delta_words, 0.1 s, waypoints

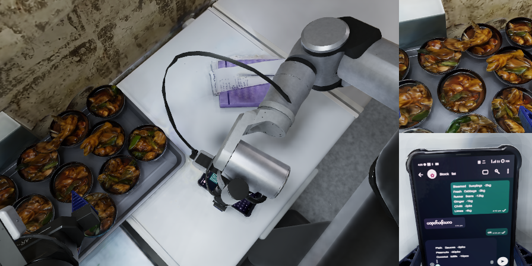R 78 770 132, -9 99 6, 55 0 83, 76. L -274 528 51, -43 57 70, 86 2 51, 103. Camera 788, 0 94 35, 100 0 0

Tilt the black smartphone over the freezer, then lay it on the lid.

R down 3 tipaway 0 close 11
